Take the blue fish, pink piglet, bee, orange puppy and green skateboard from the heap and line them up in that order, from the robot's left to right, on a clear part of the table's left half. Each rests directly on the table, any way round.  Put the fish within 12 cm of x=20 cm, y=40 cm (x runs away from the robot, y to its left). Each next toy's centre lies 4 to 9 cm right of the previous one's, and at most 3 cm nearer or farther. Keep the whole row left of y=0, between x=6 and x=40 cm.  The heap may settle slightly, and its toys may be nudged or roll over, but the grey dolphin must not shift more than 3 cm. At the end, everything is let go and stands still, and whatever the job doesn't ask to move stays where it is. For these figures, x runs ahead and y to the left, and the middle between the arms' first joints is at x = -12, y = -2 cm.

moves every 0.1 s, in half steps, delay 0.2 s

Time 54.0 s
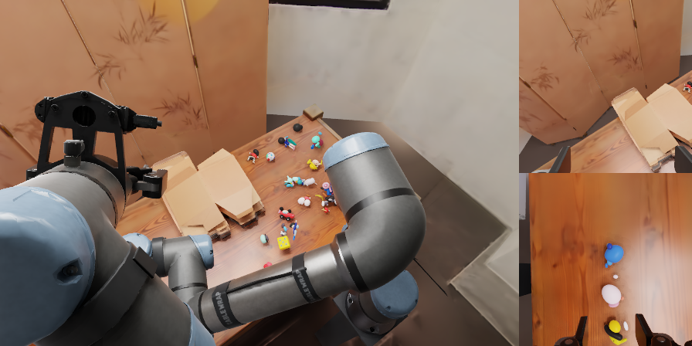C556 R430724288490598484445508583045 L446594315473568568596527511087

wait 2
R502498508
R505496537
R512496577501502503500
R525496631503504502500
R542496685505504503500
R564496735507506504500
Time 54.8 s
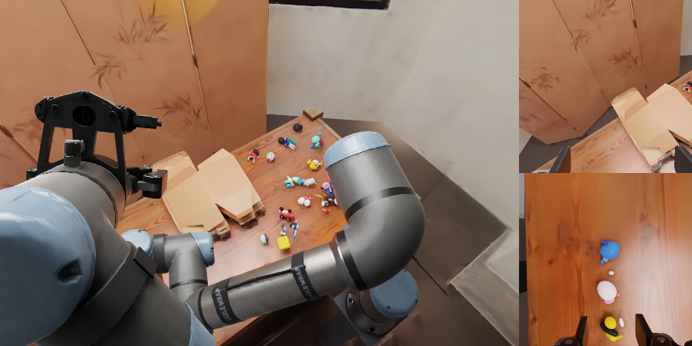C556 R430724292490598484445508583045 L446594315473568568596527511087

R556496696507504504500
R579496726508504503500
R611496754509506501500
R596496708507504500500
R634498741509506501500
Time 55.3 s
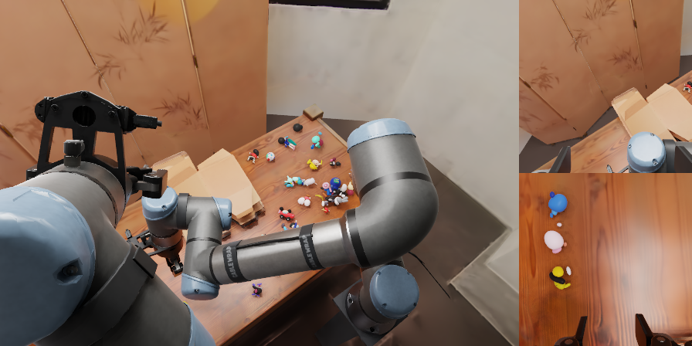C556 R438724322488598487447504585045 L446594315473568568596527511087

R605498676507504500500
R650498713509506501500
R698500742510506499500
R672500698508506498500
R722500716508506498500
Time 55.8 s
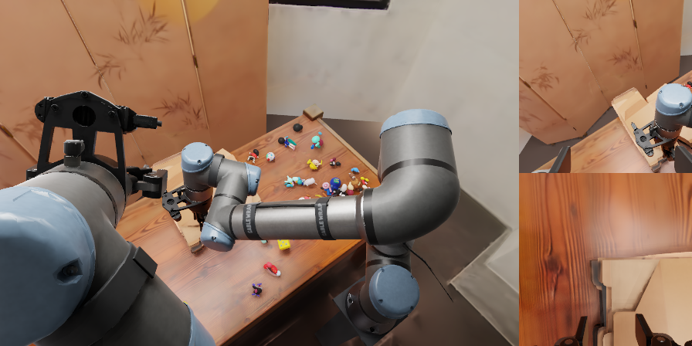C556 R456724355487599492449501586045 L446594315473568568596527511087

R671500655507504497500
R724502670507506497500
R674502625507504497500
R733502640507506497500
R682502602505504496500
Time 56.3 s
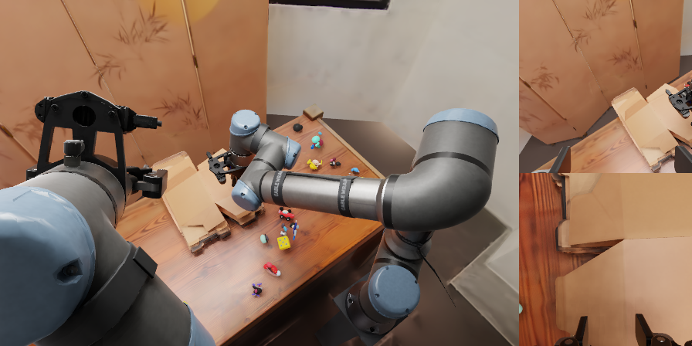C556 R485724385488599496452498588045 L446594315473568568596527511087

R743504611506506494500
R690502579505504496500
R751504580504506493500
R694504555503504495500
R749506550503506495500
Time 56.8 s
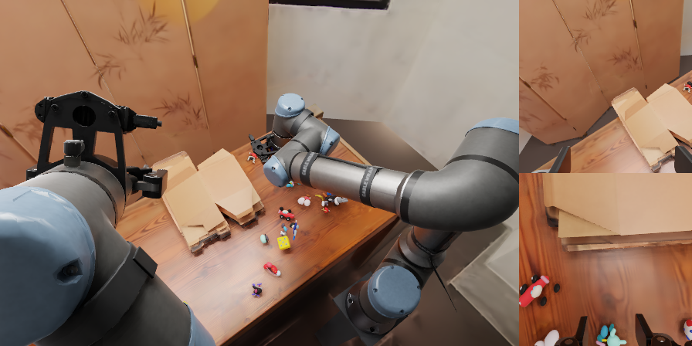C556 R516724402490600499454496589045 L446594315473568568596527511087

R792508535503506495500
R743506523503504495500
R773508502502506494500
R785510476500506493500
R727508474500504493500
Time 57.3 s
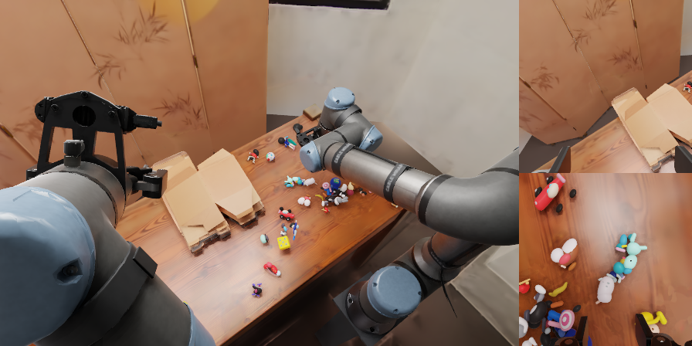C556 R554725410493600501456496590045 L446594315473568568596527511087

R739510453500506493500
R736512435499506494500
R741512416499506494500
R732512401499506494500
R706512396498504496500
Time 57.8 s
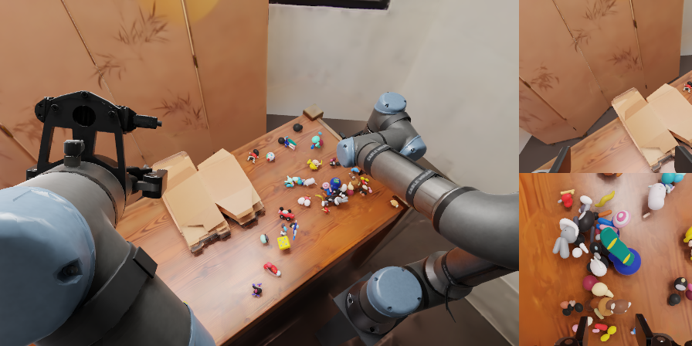C556 R591727405496600501459497591045 L446594315473568568596527511087

R673510400498504496500
R635510414
R596506434
R560504456
R534502474
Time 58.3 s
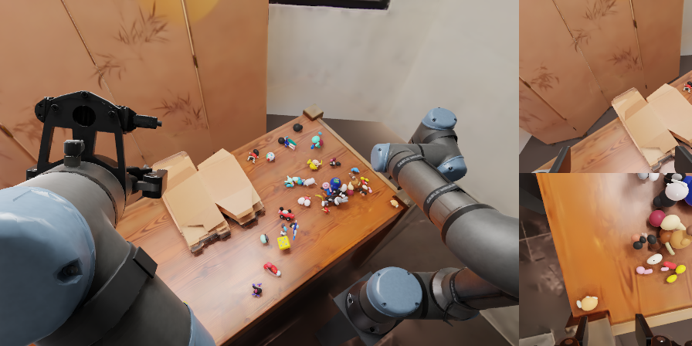C556 R621728391499600500461499592045 L446594315473568568596527511087

R519502486
R509500494
R504500498
hold
hold
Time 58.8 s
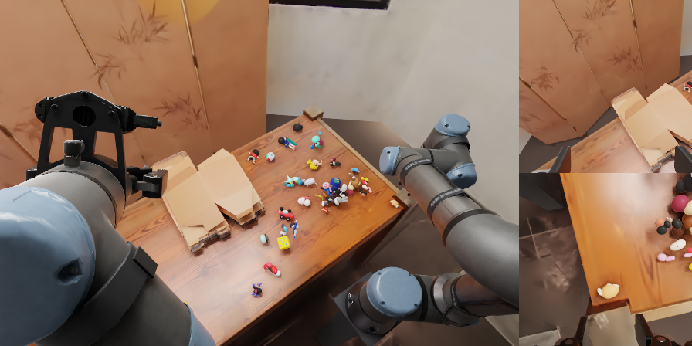C556 R627729387499600500461500592045 L446594315473568568596527511087

hold
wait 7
R500512500
R500524500
R501536498
R502544497
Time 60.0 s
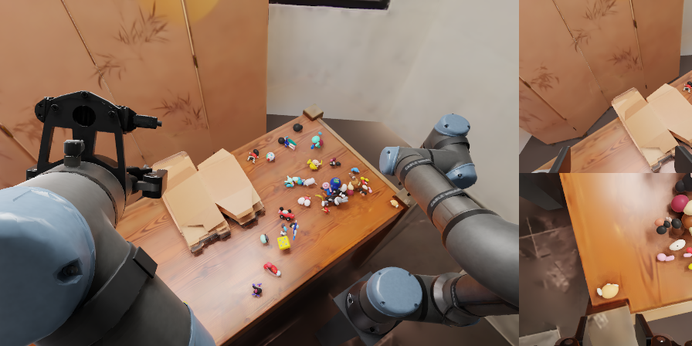C556 R626729387499600500461499592045 L446594315473568568596527511087

R502548497
R501550498
R501546498
R499548497
R501548496
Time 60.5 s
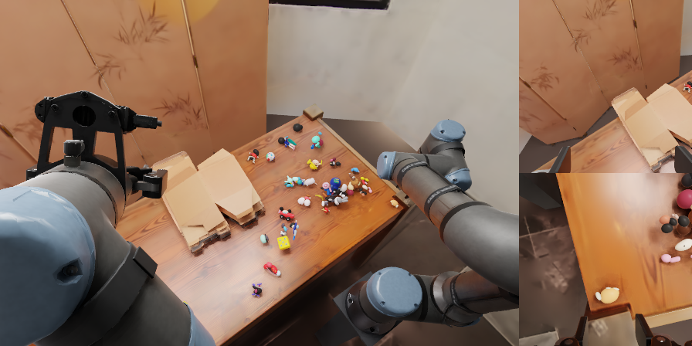C556 R626735387499600500461499592045 L446594315473568568596527511087

R501550496
R501550496
R499550497
R499546497
R499546497
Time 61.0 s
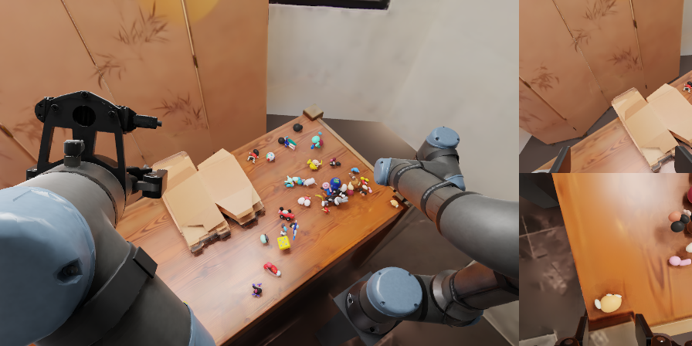C556 R626742387499600500461499592045 L446594315473568568596527511087

R499546497
R501548496
R501550496
R501550496
R499544497
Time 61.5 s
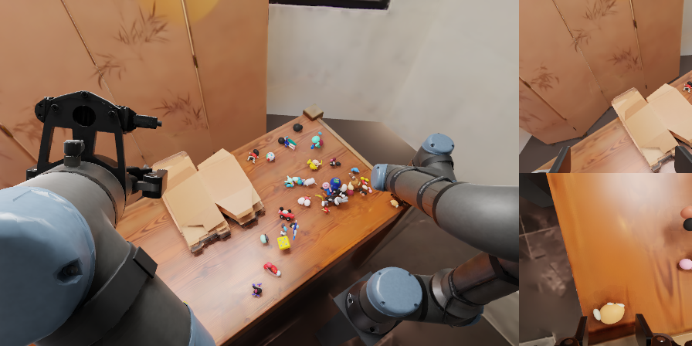C556 R626749387499600500461499592045 L446594315473568568596527511087

R499538497
R499530497
R499520497498500499460
R499512497498500499460
R501506496498500499460
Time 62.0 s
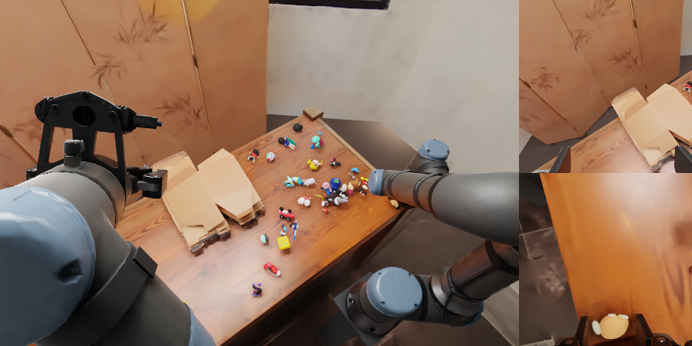C556 R626755387499600500461499592045 L446594315473568568596527511087

R502504497
R502502497500500500464
R502502497500500500473
R501490496500500500473
R501478496500500500473
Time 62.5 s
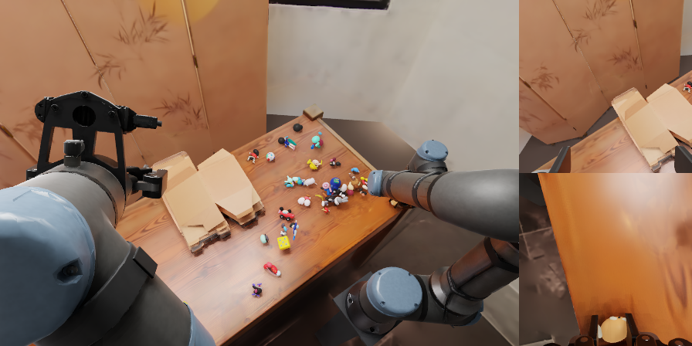C556 R626756387499600500461500592026 L446594315473568568596527511087

R501444496
R501410498
R502382501
R500364500
R500356500
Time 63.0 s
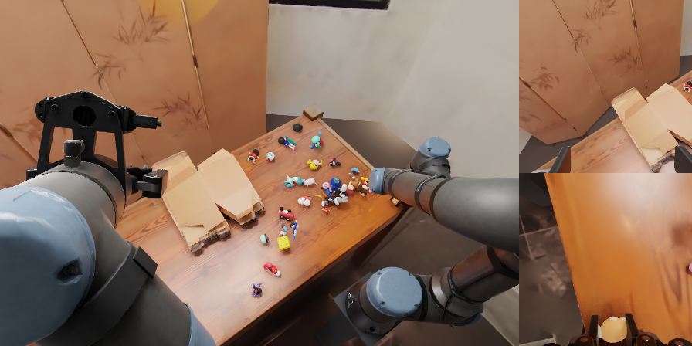C556 R626751387499600500461500592026 L446594315473568568596527511087

R501352498
R501386498
R501420498
R501454498
R501476498
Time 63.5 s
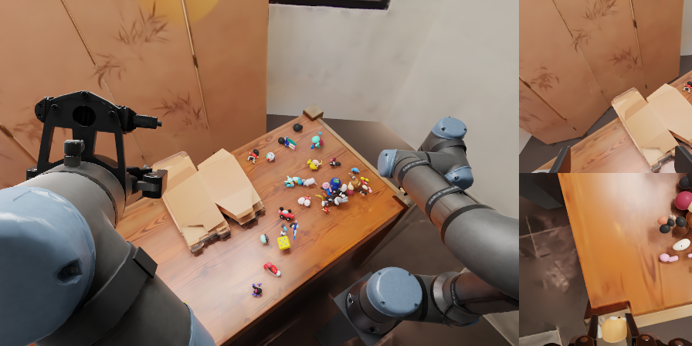C556 R626731387499600500461500592026 L446594315473568568596527511087

R501488498
R501494498
R501496498
hold
hold
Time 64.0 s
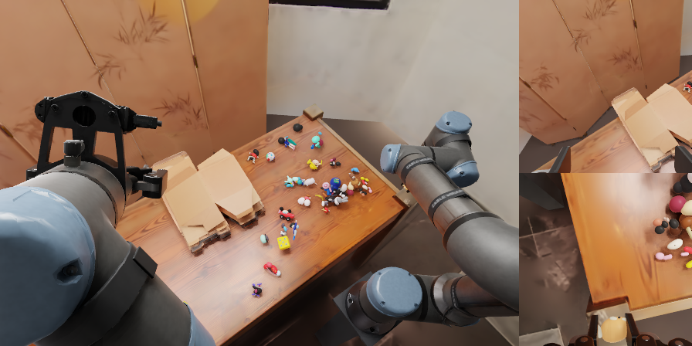C556 R626727387499600500461500592026 L446594315473568568596527511087

hold
R495502504500498500490
R480502513500490500490
R456500526500476500490
R424500543500460500490
R390498559500442500490
R354498570500424500490
R317496576500408500490
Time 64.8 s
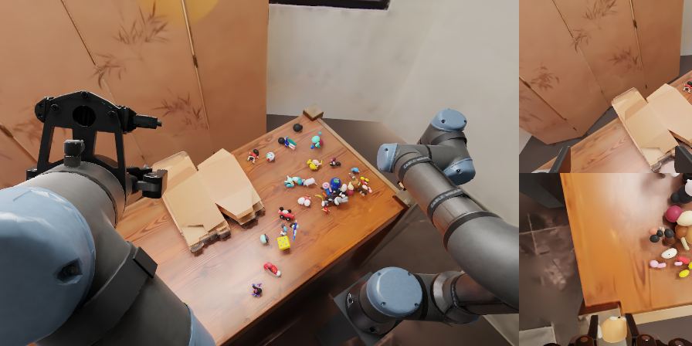C556 R622726389499600500453500589026 L446594315473568568596527511087

R282496575500392500490
R247496566500380500490
R296498546500404500490
R272498530500396500490
R248498512500386500490
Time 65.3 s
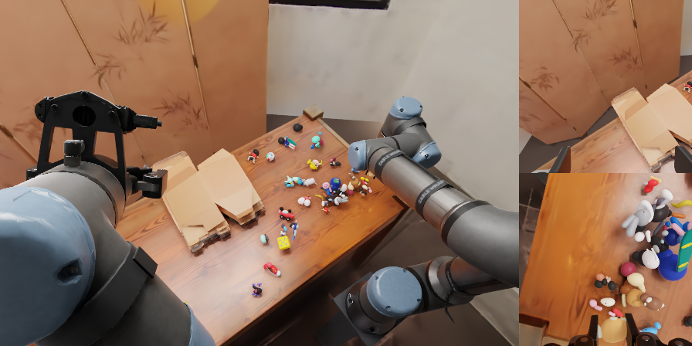C556 R595725401499600500417499556026 L446594315473568568596527511087

R294500504500408500490
R260500487500394500490
R232500461500382500490
R281500462500404500490
R250500432500388500490
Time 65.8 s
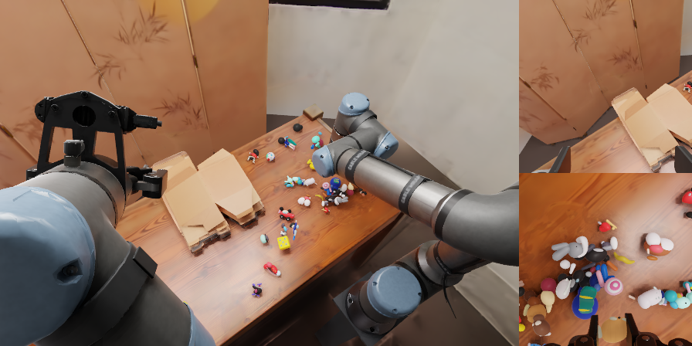C556 R561725403500600500400500506026 L446594315473568568596527511087

R229500399500378500490
R282500413500400500490
R260500377500388500490
R251502344500378500490
R303502367500402500490
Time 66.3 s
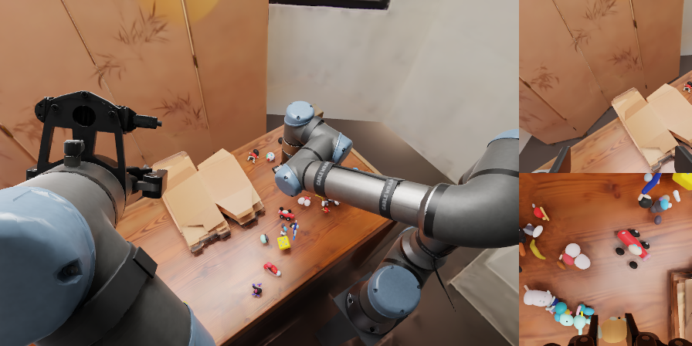C556 R523725393500600499414500450026 L446594315473568568596527511087

R291502333500390500490
R292502302500384500490
R337502336500406500490
R335504306500398500490
R345504284500394500490
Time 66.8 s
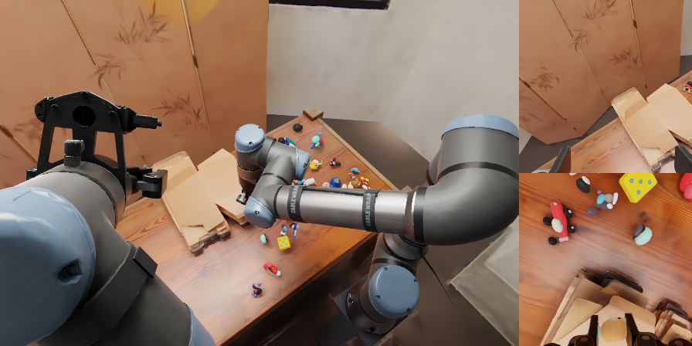C556 R491725371500600500455500411026 L446594315473568568596527511087

R381504324500416500490
R385504303500410500490
R398504295500410500490
R404504282500408500490
R418504282501410498490
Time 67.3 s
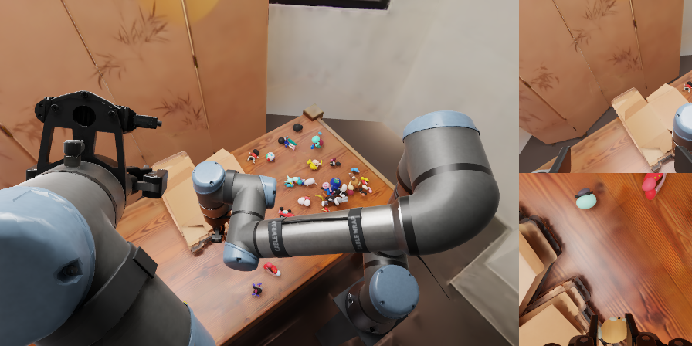C556 R469725343500600500503500400026 L446594315473568568596527511087

R435504300501420498490
R453504333501434498490
R468504377500452500490
R482504421500470500490
R490504453500482500490
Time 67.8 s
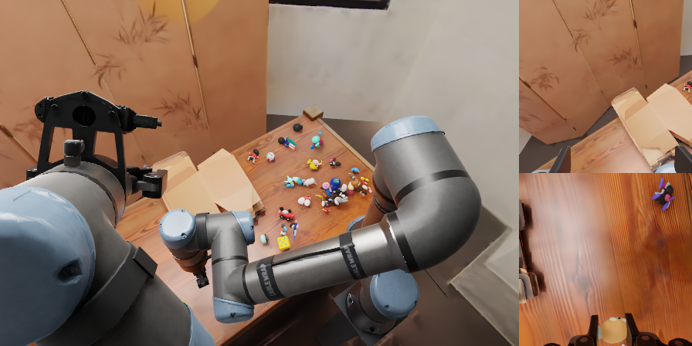C556 R457725313501600500545500411026 L446594315473568568596527511087

R495504475500492500490
R497502486
R497502493
R498502496
hold
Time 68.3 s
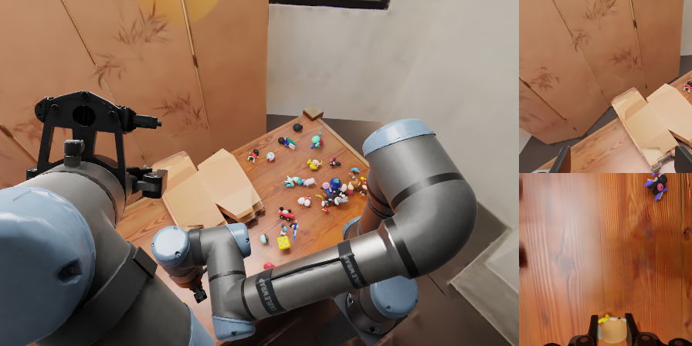C556 R456726305501600500554500416026 L446594315473568568596527511087

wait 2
R500512500
R500524500
R502536501
R503544502
R503548502
R503550502
